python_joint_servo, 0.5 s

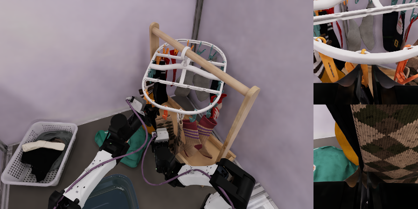R joints 34 79 30 50 48 -2, 376 -213 196, 97 -26 -2, -26 -97 2, 4. L joints -50 123 115 20 14 -3, 401 -216 379, 44 -88 20, -89 -45 1, 14. Camera -121 -16 1013, 62 -24 -74, -38 -93 -1
right.servo_j([0.587, 1.382, 0.522, 0.878, 0.841, -0.036])
right.gripper.move(0.004)
left.servo_j([-0.865, 2.146, 2.002, 0.351, 0.244, -0.051])
left.gripper.move(0.014)

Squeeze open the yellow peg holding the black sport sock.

right.servo_j([0.583, 1.379, 0.519, 0.887, 0.822, -0.037])
right.gripper.move(0.000)
left.servo_j([-0.854, 2.070, 1.893, 0.383, 0.265, -0.051])
left.gripper.move(0.015)
